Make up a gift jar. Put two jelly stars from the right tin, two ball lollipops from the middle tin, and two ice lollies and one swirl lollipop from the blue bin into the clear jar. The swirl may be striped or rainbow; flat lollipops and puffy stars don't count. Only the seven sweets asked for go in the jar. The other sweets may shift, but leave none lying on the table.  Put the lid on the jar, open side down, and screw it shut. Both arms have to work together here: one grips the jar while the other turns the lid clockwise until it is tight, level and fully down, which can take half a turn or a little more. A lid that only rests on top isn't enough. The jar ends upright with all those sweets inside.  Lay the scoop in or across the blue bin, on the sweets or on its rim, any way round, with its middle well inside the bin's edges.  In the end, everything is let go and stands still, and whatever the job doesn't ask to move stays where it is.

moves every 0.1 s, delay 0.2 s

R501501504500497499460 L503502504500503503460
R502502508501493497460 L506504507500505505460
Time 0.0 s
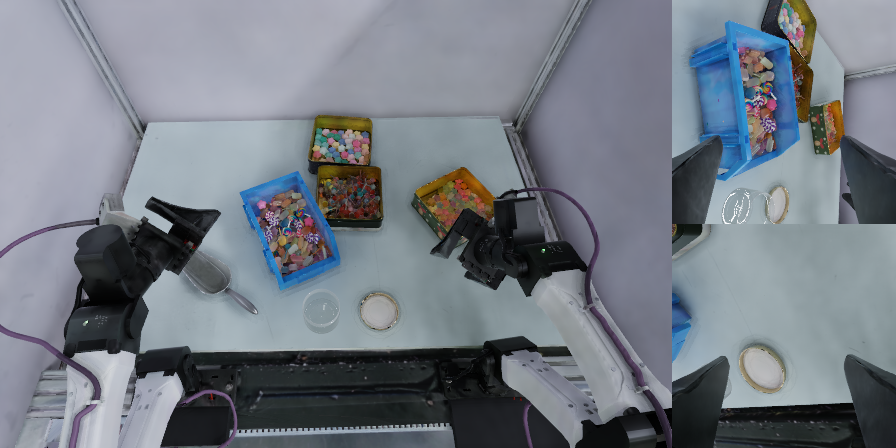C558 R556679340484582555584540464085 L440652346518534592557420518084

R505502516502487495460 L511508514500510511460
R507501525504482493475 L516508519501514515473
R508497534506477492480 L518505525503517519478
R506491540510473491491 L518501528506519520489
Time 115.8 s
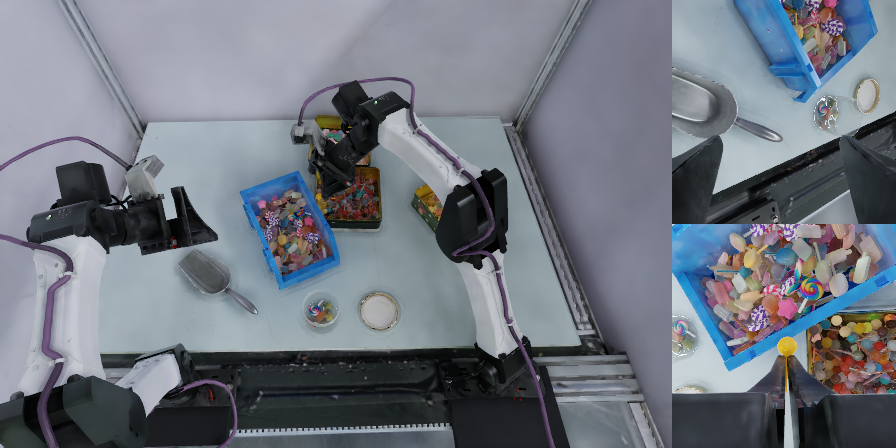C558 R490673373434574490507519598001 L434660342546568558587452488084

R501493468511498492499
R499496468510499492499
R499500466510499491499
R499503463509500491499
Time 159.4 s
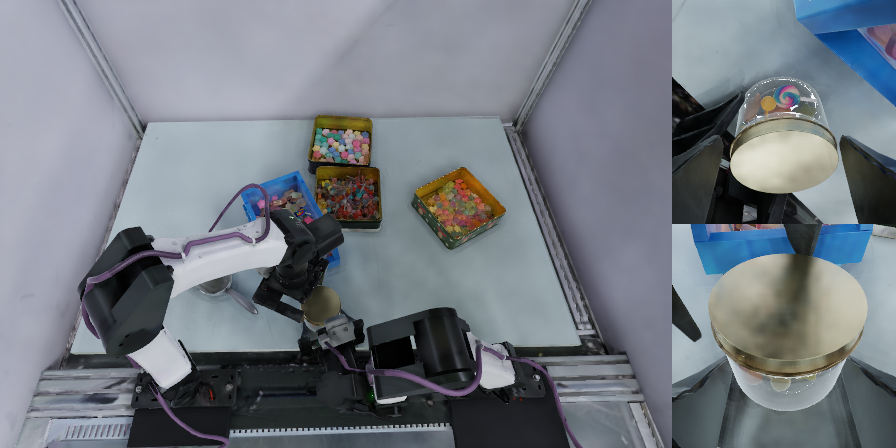C558 R489707320472507596596496529080 L485698324488599504541502591084

L503500499499501500460
L501499499499500500460
L500499500499500500460
L500499500499500500460
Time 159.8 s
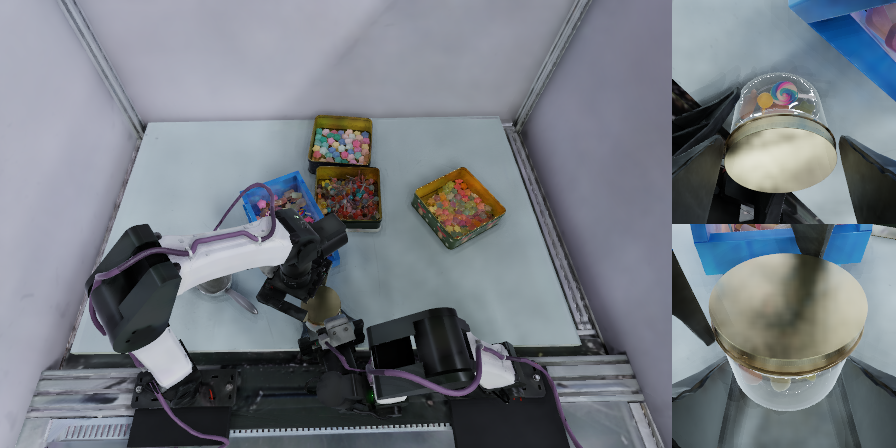C558 R489707320472506596596496528080 L486698324488599503542503591083

L500499500500500500460
hold
hold
hold
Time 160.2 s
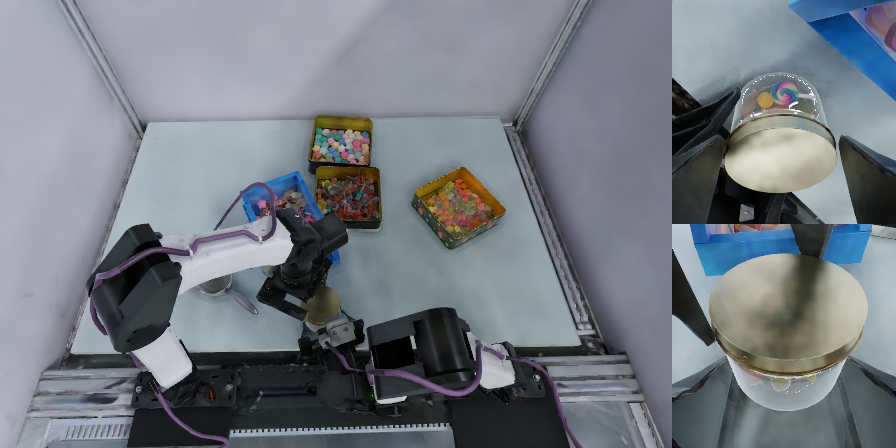C558 R489707320472506596596497528080 L486698324487599502542503591083

hold
L496508498500500501490
L492517496501500502490
L492516496
L492516496
L493515496500508502490
L493515496499515503490
L493515497499523503490
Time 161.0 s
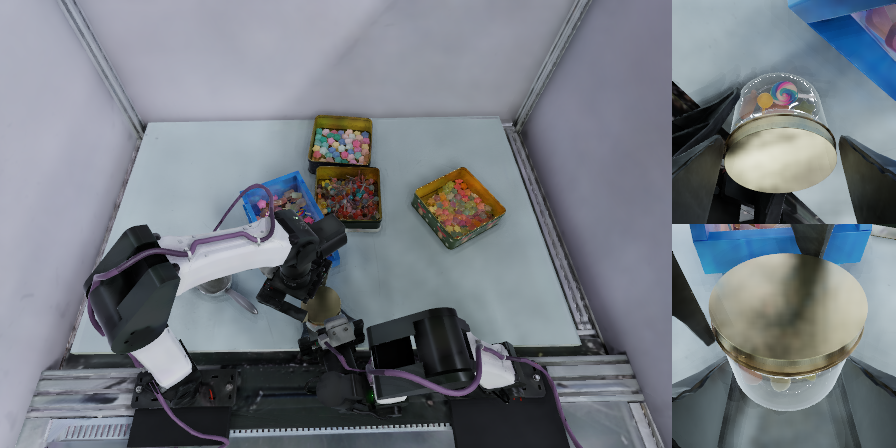C558 R489707320472507596596496528080 L486698324488599503542502591083

L494515498499528503490
L494514499498531503490
L495514499498532503490
L496514499497533503490
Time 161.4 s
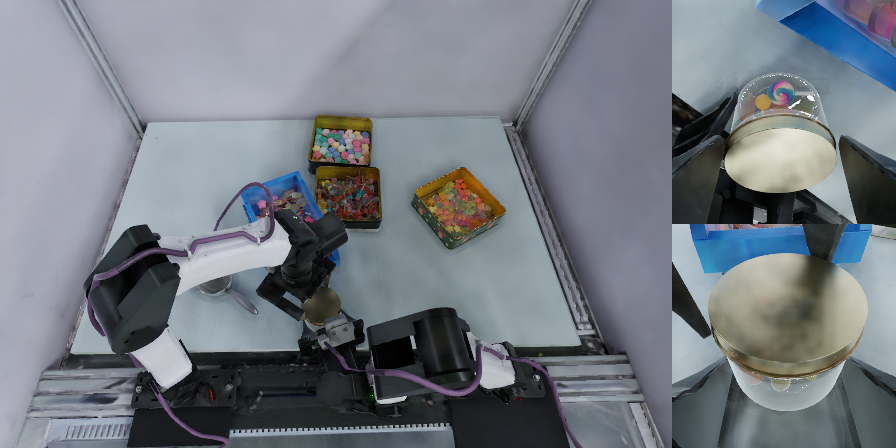C558 R489707320472507596596495528080 L487698324490599507557500582082

L496514499497533503490
L498514498497536503490
R497499499 L500500500500500500490
R496500499499498502490 L500500500500500500490
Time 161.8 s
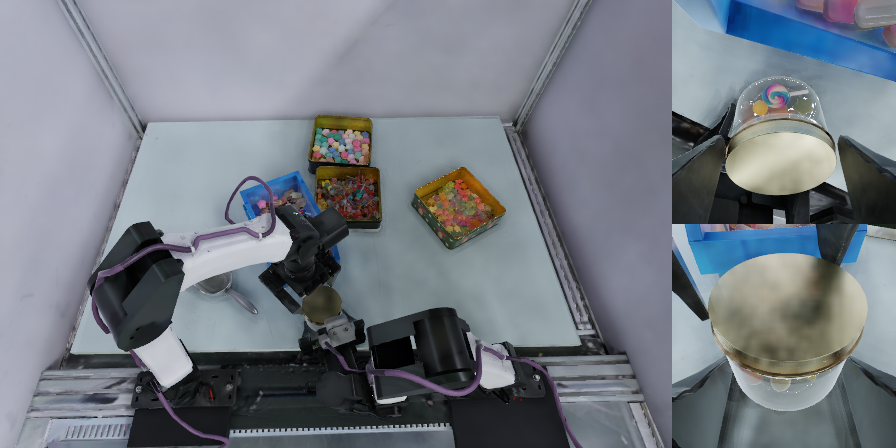C558 R490707321474506596596495526080 L487698326493599509573499569081

R495500498499497502490 L499501498500497500490
R497500499
L502501499
L502501499
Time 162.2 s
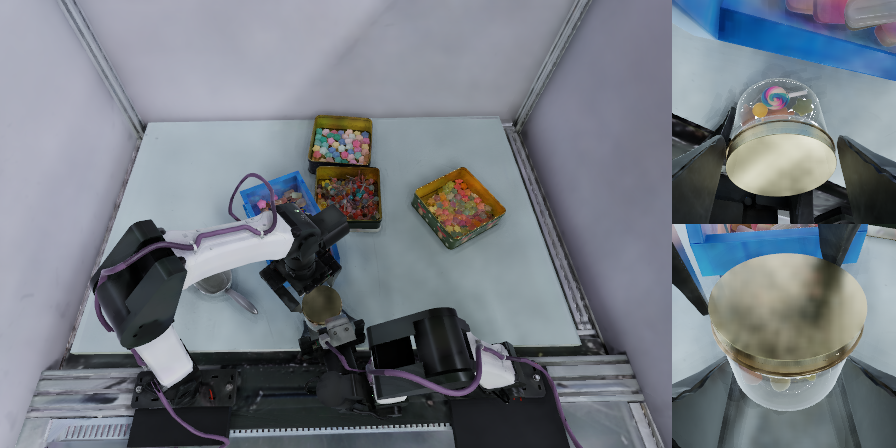C558 R489707320473506596596496527080 L487698326492599509575500567080

L503501500
L503502500
L503502500
L503502500
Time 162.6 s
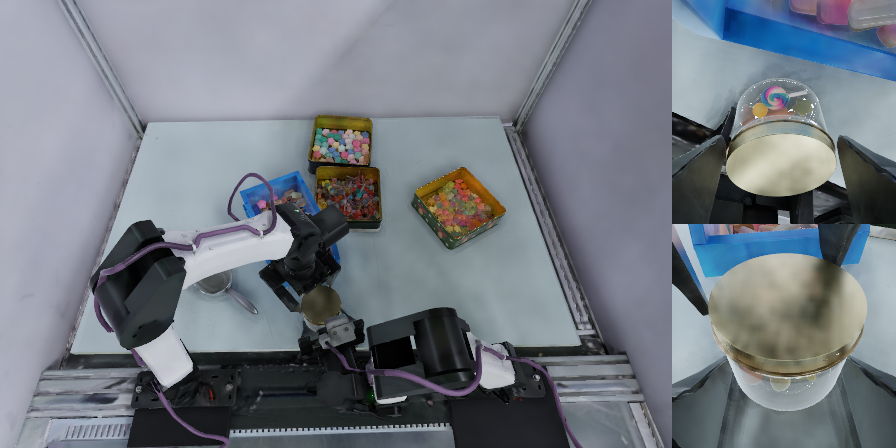C558 R489706320472506596596497528080 L486698326492599509574500567080

L503502500
L503502500
L498510497499494500490
L492518495498488502490
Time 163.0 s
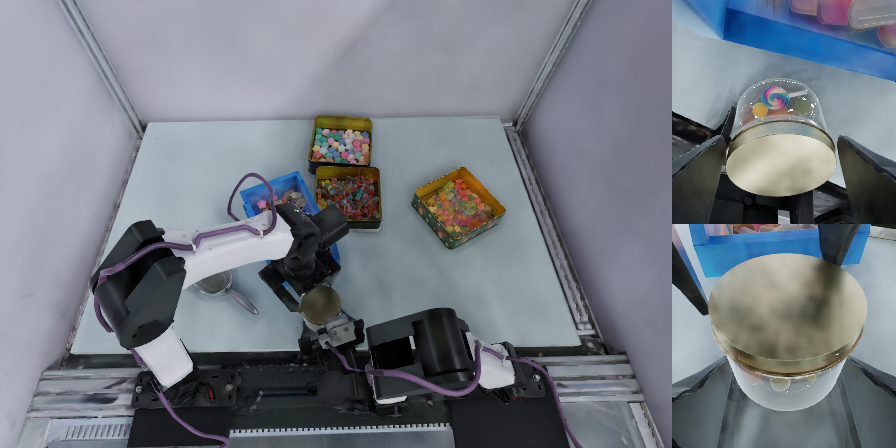C558 R489706320472506596596497528080 L486698326491599509574501567080

L491518494498483502490
L491517493499478502490
L491516493499475502490
L491516492499473502490
R502499501 L493516493499479502490
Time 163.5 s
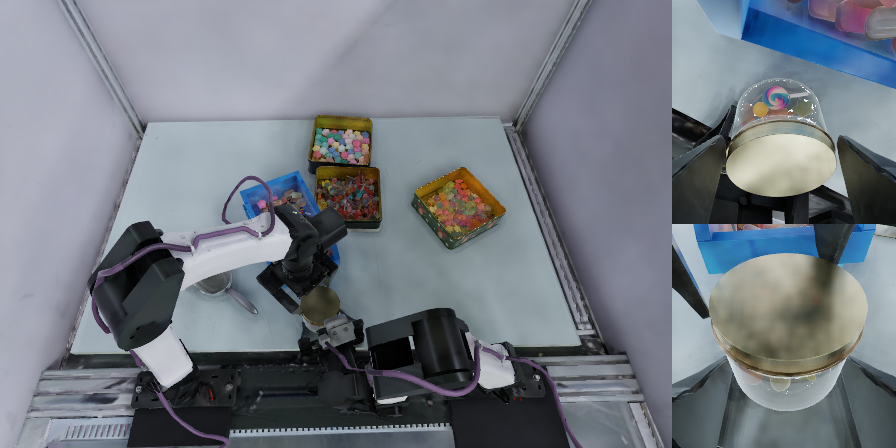C558 R489707320471507595595497530080 L486698326491599508569501572080

R502499501 L494516494499484502490
R502500501 L495515495499490502490
L495515496499492502490
L496515496499501502490
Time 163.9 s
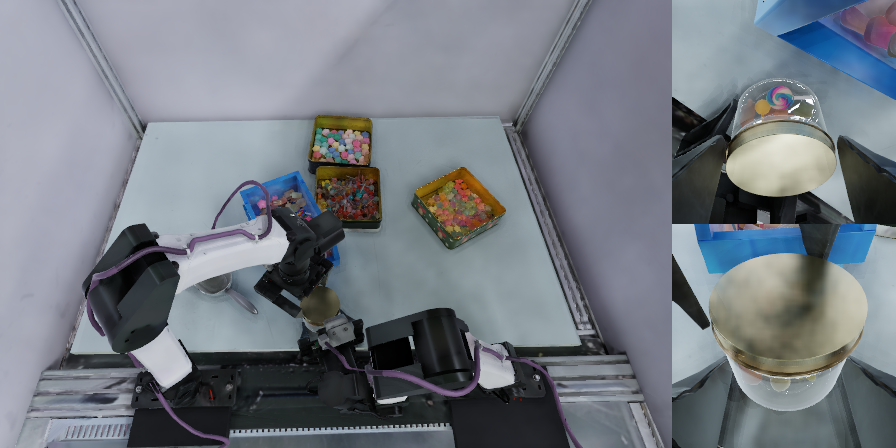C558 R489707320471507595595496530080 L485698325489599506556501583080

L497515496499509502490
L498515498499517502490
L499515500498523501490
L500515501498527501490
